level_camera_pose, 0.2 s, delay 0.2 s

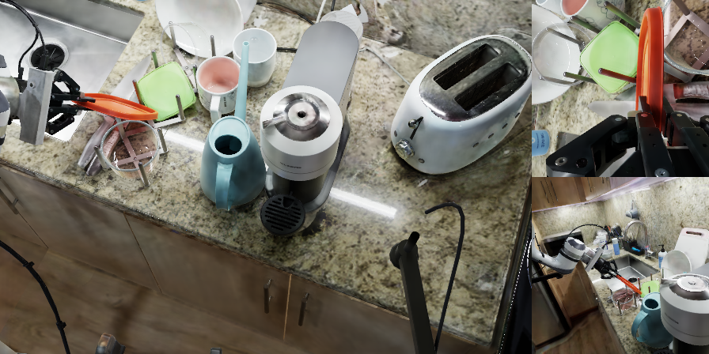R -362 1133 735, 65 67 37, -24 63 -74, 13. Camera 1256, 0 89 45, 100 0 0
R409783434565567537476563426013

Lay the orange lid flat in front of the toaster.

R409780433564568536475563427000
